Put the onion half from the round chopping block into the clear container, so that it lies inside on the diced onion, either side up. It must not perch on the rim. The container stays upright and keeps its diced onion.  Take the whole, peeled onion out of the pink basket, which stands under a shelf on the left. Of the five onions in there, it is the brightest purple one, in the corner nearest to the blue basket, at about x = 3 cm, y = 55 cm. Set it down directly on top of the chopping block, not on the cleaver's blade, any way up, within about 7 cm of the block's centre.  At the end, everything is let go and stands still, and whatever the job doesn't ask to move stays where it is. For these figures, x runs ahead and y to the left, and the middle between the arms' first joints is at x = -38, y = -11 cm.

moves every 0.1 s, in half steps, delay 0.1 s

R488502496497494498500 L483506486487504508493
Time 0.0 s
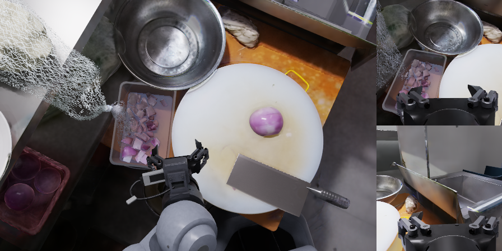C581 R625707315452529583587502549090e675715167 L489700274489582556599502517090e436636165

R474506492493486495500 L467512470474508513493
R465506490492482494500e565450526 L457510470470508518495
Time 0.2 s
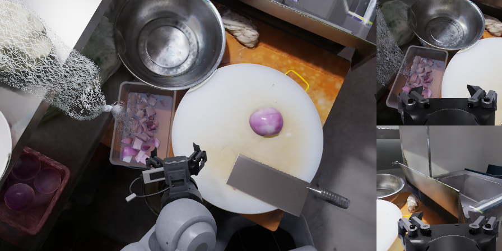C581 R622708314449532580584502553090e679713168 L486702271486587548599509512084e436635167

R465506490492482494500e573436529 L455512471471510521500
R465512488491480492500 L456512469472512522500
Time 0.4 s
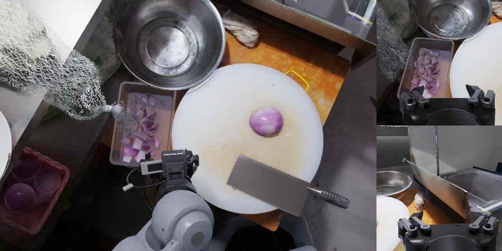C581 R618708313444535575581502559090e685708172 L482703268482590538598517507083e439626169

R466512489491482492500 L449512465473512525500
R464510489491482492500e555440543 L431510459474512531500
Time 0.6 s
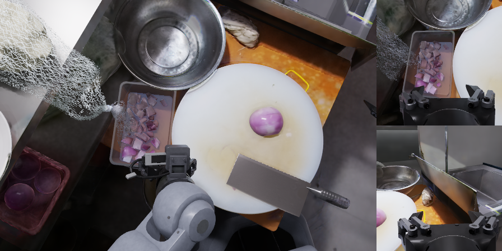C581 R615710312440539570577501564090e690703175 L480705266478592531597524498083e448608171

R461506490493480493500e560426547 L426508459474512531500
R466512489492480490500 L435512460476516527500e634380542
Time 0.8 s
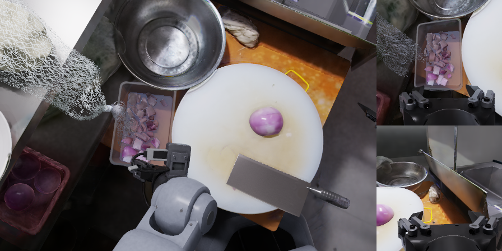C581 R610710311436542564571501570090e695697180 L474706262469592524594534490083e462590174

R468512490491482492500 L431512462476518527500
R464510489491482492500e540432555 L431516462477518523500
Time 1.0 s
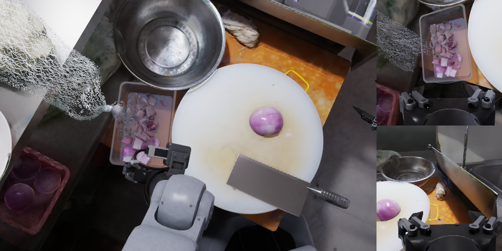C581 R607711310434545560568501573090e699692184 L469707260464591521590540483083e471582177

R464508489494480491500e541418560 L434518466479520520500e556472532
R466512489494480488500 L432518465481520516500e536482522
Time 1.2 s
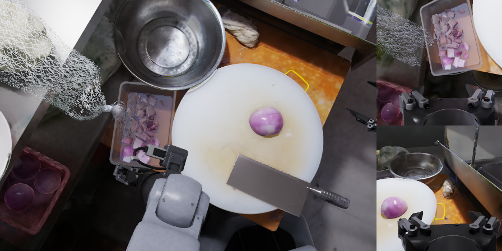C581 R602712308431550552561501579090e703684192 L461709256457589516583546470083e479578181

R468510490492482490500 L432518468483520515500
R464508489494480491500 L435518472484518509500
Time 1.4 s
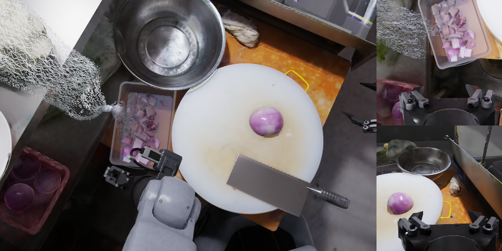C581 R598713307429554546555501583090e706678198 L454710254452587515577549460083e480577182

R465508490494480491500e515424566 L434518476485516504500e508498510
R465508490495482489500e511420568 L430516478486514503500e524490522
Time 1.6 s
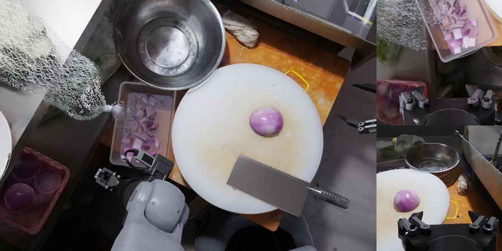C581 R595714306428556541550502586090e707674203 L450712252452587514574548454083e479578183

R467512492495482489500 L426514478486514503500
R464508489495480489500 L427516479488514504500
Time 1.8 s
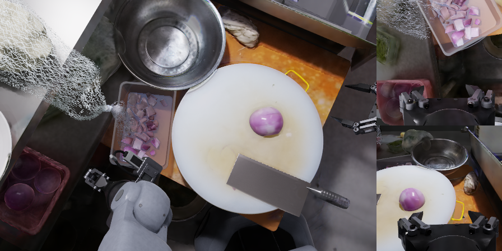C581 R590715304427560534543502590090e708664212 L441714250452587512570546445083e481577184

R465508490495480489500 L428516481489514502500e523496540
R465506490497482491500 L430516481487514501500e532496552
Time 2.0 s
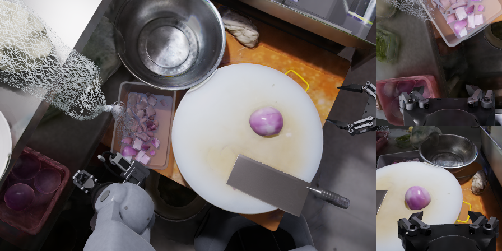C581 R586715303427563527536502593090e707658219 L435716249454588513566544439083e482577188

R467510492498482489500 L421510477485514507500
R464508489496480488500 L426514478487514505500
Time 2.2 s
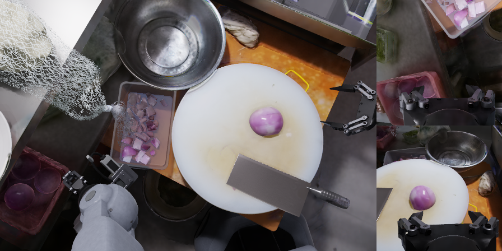C581 R582716302428566522530501595090e705651226 L427717247452587511561542433083e484577192

R466510489495480489500 L429516480488514504500
R467510492498482489500 L428516481488514504500
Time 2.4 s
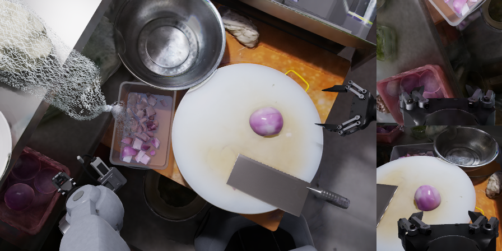C581 R578717301429569515522502597090e702644233 L420718245451587510556540427083e482579194

R465510490498482489500 L428514481488514504500
R464506489498480489500 L428514481488514506500
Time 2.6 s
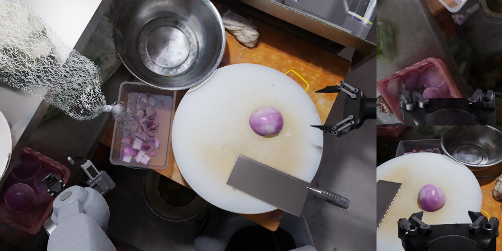C581 R574718299432572510516502599090e698638239 L413720244451587509551537422083e480581196

R465508490498482489500 L429514480488514506500
R466506493500484490500 L437514483489514505500
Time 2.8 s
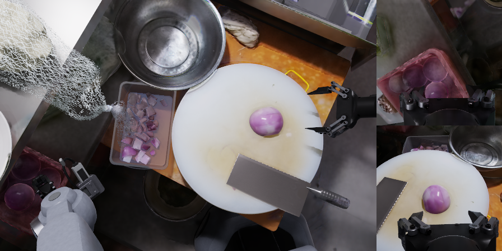C581 R571719298433574506511502599090e694634244 L408721243450586509547536419083e479582198

R471506492498484492500 L444512483491510506500
R479504495500488493500e460460533 L456510486494508505500
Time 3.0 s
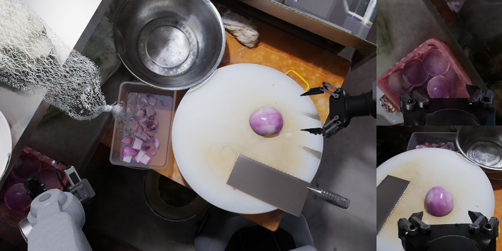C581 R568719297436577501505502600090e690630249 L402722241448585508542533416083e477584200

R488502499501494496500e474470516 L476506493496504502500
R493502500499494497500 L479506492496504502500
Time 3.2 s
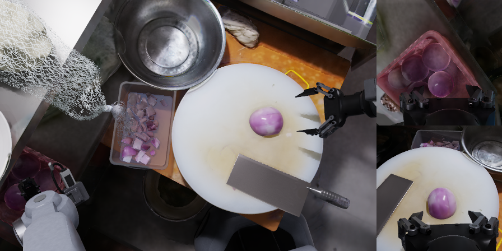C581 R566720297438578499501502600090e686626252 L398723240447584508539532414083e476586201

R488502499499494497500 L477506494496506502500
R488502499501496496500 L477506491
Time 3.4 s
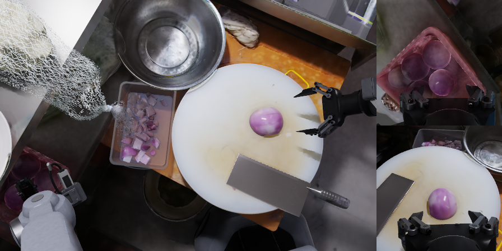C581 R565720296439579497499503600090e684625253 L396724240447584508537531412083e475586202

R490502498499496497500 L482504495499502502500
R493502500501496498500 L485504494496504502500
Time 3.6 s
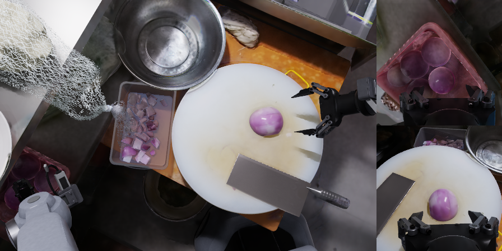C581 R564720296440580496497503600090e683624255 L394724239446584508536532412083e474587202

R494502498 L489504495
R494500498501496498500e483480507 L489504495
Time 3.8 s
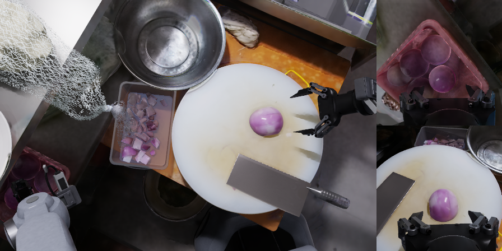C581 R563720296440580496497502600090e682623255 L393724239446584508535531411083e474587202

R492500497e479478510 L489504495499502502500
R494500501499496497500 L487504494
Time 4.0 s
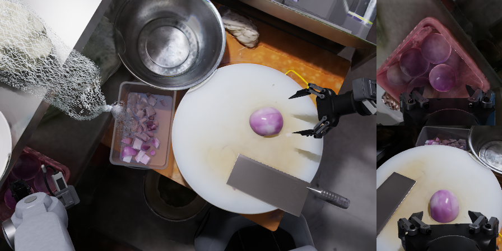C581 R562720296440580495495502600090e680622256 L392724239446584508534531411083e473588203

L491504496
L495502497
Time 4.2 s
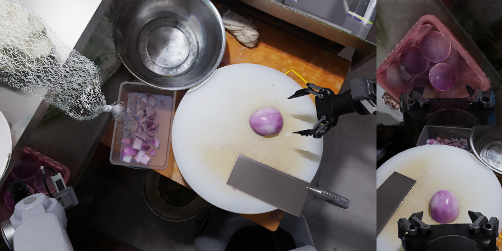C581 R562721296441581495494502600090e679620256 L391725239445583508533531411083e473588203

hold
hold
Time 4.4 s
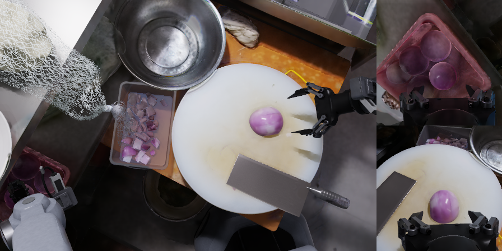C581 R562721296441581494494502600090e678620257 L391725238445583508533531411083e473589203

hold
R487516498500498500500 L486520503
R475534497500494500500 L474538506
R471546497 L470550508
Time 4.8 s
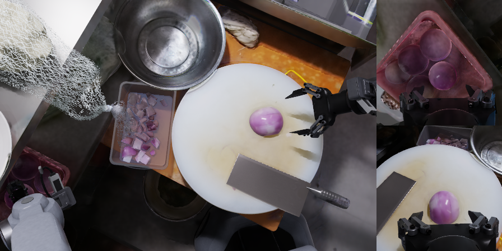C581 R559724295441580493492502600090e676621260 L388728238445583508534530411083e470592204

R470548498500496500500 L468552512
R467546494 L467552509
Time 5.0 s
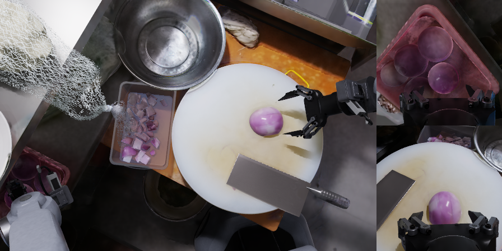C581 R556729295441580492490502600090e672622263 L385734239445583508534530411083e466596206

R469544496 L468548507
R475534497 L477540506
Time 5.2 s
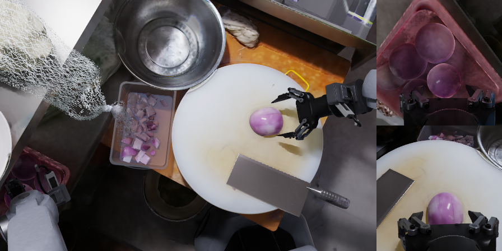C581 R553733295441580492490502599090e668623267 L381739240445583508534530411083e463601208

R482528497 L481532506
R490514500500500500460 L488518506500502500460
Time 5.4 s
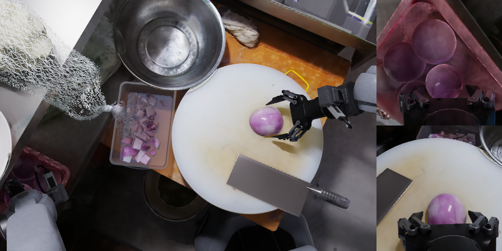C581 R551736294441580492490502599090e666624269 L379742240445583508534530411083e461604209

R496506499500500500460 L497508505500502500460
R497502501500500500460 L502504501500502500460
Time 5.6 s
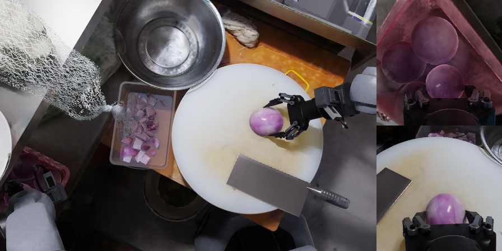C581 R550736294441580492490503599073e666625269 L379743240445583508533530411073e460605209

R498502499501500498460 L502504501500500500460
R500492500501500498460 L513486499500500500460
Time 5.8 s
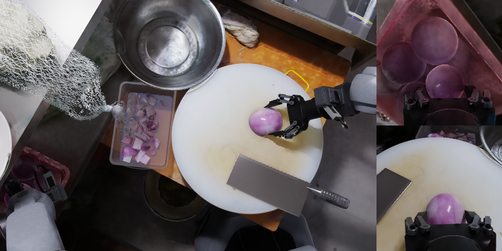C581 R550736294441580492490502599073e665624269 L378743240445583508533530410073e461604209

R500482500500500500460 L522468496
R500462500 L533438494
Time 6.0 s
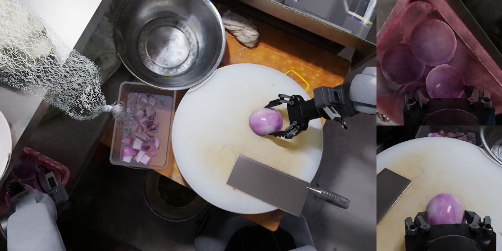C581 R550735294442581492490503599073e666624269 L381740240446584508533530410073e463601208

R499448502 L542420492
R496440502 L547414491
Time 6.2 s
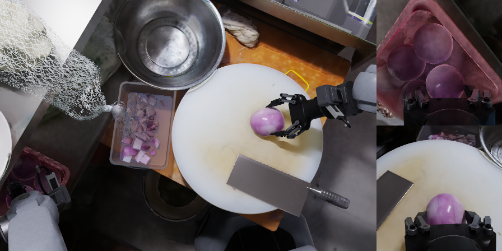C581 R550731294442581492490503599073e667622267 L385733239445583508532530410073e467595206

R496440502 L547416489
R498456503 L533440491
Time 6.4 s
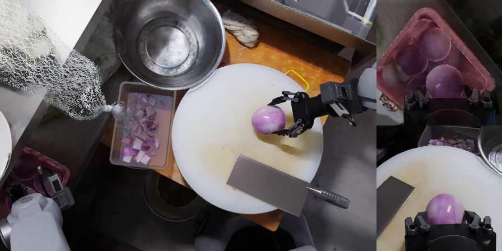C581 R550726294442581492490503599073e668620266 L389726238445583508532530410073e471590204

R498470503 L519462496
R500486500 L509482497
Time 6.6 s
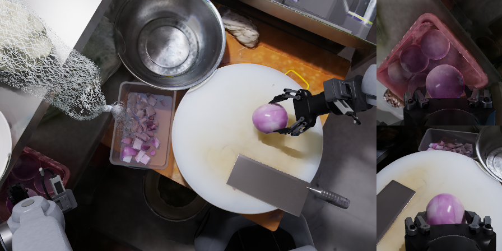C581 R550723294441581492490503599073e668619265 L392721237445583508532530410073e475586202

R498492499 L502490501
hold
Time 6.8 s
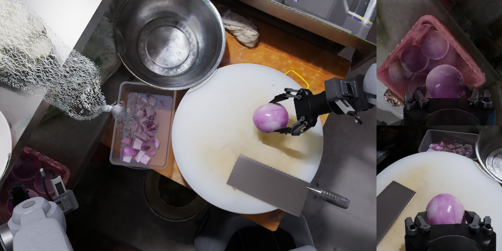C581 R550722294441581492490503599073e669619264 L393720237445583508532530410073e477585201

R499496502
R499496502 L497496501
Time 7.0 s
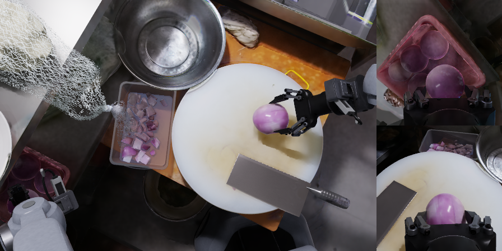C581 R550722294441581492490503599073e669619264 L393720237445583508532530410073e477585201

R499496502
hold
hold
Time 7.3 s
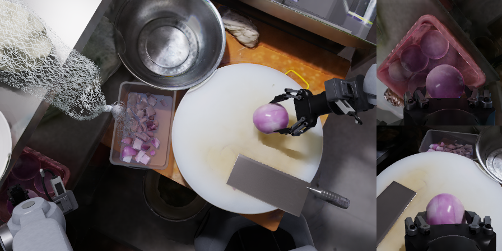C581 R550721294441581492490503599073e669618264 L393720237445583508533530410073e477585201

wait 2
R474502499 L509500501500504500490
R450504499500504500490 L519498504500508500490
